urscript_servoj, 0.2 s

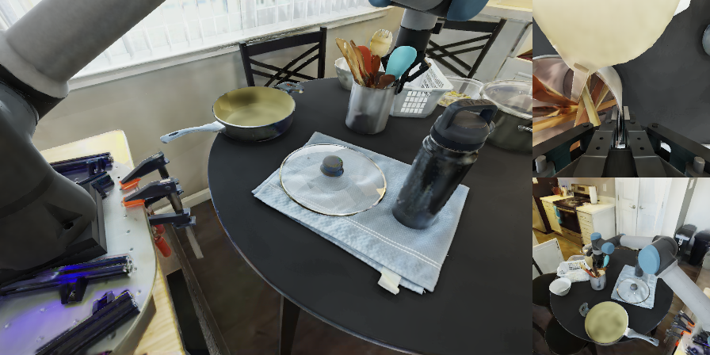R joints -185 -26 43 -107 -90 -27, 864 65 147, 0 0 -100, 39 -92 0, 4. Camera 206 -389 484, 32 65 -69, 88 -48 -4
servoj([-3.2216, -0.4578, 0.7482, -1.8590, -1.5703, -0.4782])
rq_move(243)

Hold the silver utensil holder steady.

servoj([-3.2210, -0.4598, 0.7432, -1.8569, -1.5709, -0.4802])
rq_move(255)
